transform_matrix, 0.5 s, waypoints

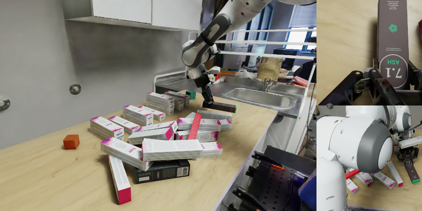R 479 -265 55, -47 -15 -87, -33 94 1, 43. Camera 135 569 365, 62 -70 -35, -75 -66 2
matrix: -0.818 -0.333 -0.468 0.479 -0.297 0.943 -0.152 -0.265 0.492 0.014 -0.870 0.055; gripper: 0.043

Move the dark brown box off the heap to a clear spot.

matrix: -0.802 -0.375 -0.464 0.487 -0.328 0.927 -0.182 -0.277 0.498 0.006 -0.867 0.052; gripper: 0.004
